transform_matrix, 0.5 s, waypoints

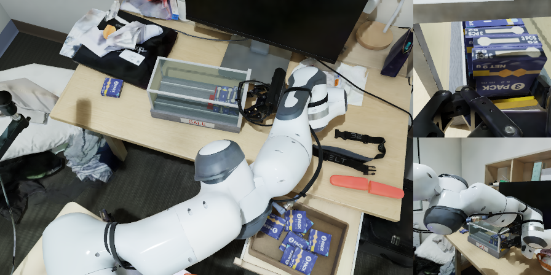R 672 -69 72, -8 87 -49, 100 9 0, 65. Camera 49 -212 1122, 39 17 -90, 40 -92 0
matrix: -0.044 0.996 -0.079 0.672 0.486 0.091 0.869 -0.069 0.873 0.000 -0.488 0.072; gripper: 0.065

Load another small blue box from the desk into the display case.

matrix: -0.035 0.997 -0.065 0.671 0.486 0.074 0.871 -0.081 0.874 -0.001 -0.487 0.075; gripper: 0.087
